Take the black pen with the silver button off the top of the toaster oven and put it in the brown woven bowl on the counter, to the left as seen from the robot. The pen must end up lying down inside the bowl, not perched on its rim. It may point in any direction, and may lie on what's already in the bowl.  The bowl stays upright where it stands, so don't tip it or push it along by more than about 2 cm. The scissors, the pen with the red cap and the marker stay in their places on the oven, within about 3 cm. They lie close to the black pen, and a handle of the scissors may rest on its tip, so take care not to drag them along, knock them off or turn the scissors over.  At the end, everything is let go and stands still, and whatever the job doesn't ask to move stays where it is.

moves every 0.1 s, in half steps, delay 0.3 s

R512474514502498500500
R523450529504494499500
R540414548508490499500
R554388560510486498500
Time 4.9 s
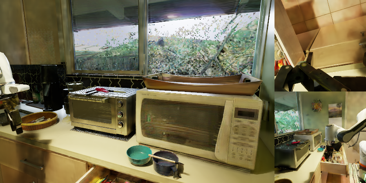C511 R370579412517598498426514565089e344474301

R565374567510482498500
R572368570510478498500
R575372575512476498500
R578378581512474498500
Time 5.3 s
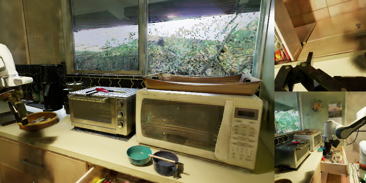C511 R375566420517598506422510562089e345474301

R581386588512474498500
R584394592510474498500
R589402599510474498500
R592408607510474498500
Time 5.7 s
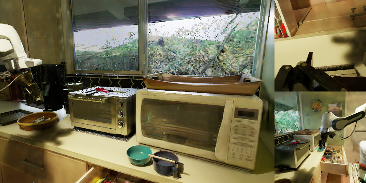C511 R385548432516597517415505553089e348473304

R587424602510478498500
R580438597508482499500
R573448592506484501500
R554462570504488501500
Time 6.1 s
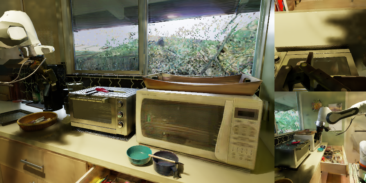C511 R396534445514595526410502543089e353472311

R553466568504490501500
R554466570504490501500
R556464572504492501500
R546470558502494502500
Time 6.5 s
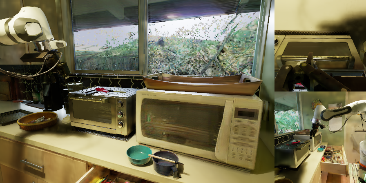C511 R405529455513594530408501538089e359471321

R543476552
R537480545
R535480541
R534480535
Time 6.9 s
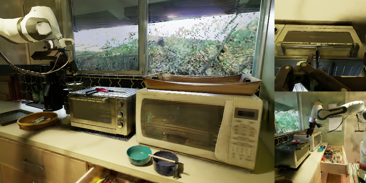C511 R411526463513594533407500537089e363472328

R529482528
R528484524
R526486520
R525486518
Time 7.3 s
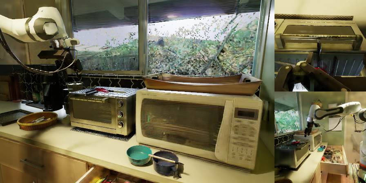C511 R414525468512594533407499536089e366473333

R525488516
R527488516
R524488510
R519488507
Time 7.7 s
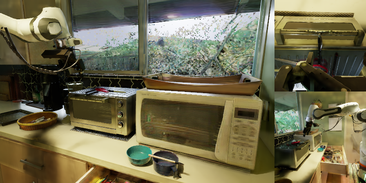C511 R416524471511594533407499536089e368474336

R516488501
R514490500
R514490498
R514490498
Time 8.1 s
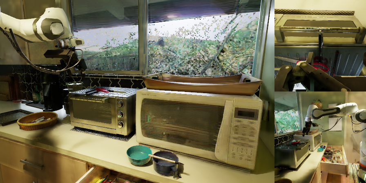C511 R417524473511594533407498536089e369475338

R512492498
R508494501
R504498501
hold
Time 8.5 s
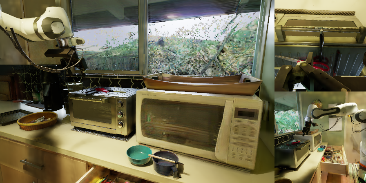C511 R419523473511594532406499535089e370475339

hold
hold
hold
hold
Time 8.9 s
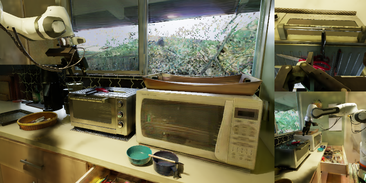C511 R419523473512594532406500535089e370475339

R513516518500500500460
R526534538500502500460
R529536542500502500460
R537546557502502500460
R545550568504504499466
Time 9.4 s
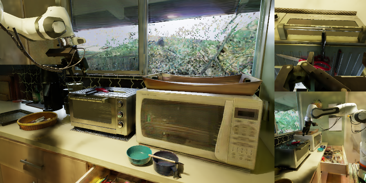C511 R420524474512594531406500535077e371476341

R546548572504504499475
R546556572504504499484
R541558568504506499494
R534550559504504499500
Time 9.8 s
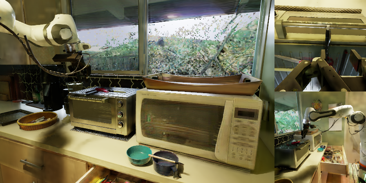C511 R425532480512595530406501535039e375479348

R526546549506504499500
R516540536506504499500
R510534527506504499500
R507524519504504499500
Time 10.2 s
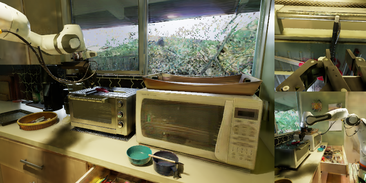C511 R430541487512595529407501535033e379484355

R504520515504504499500
R504516512506504499500
R502516512506504499500
R502512510506504499500
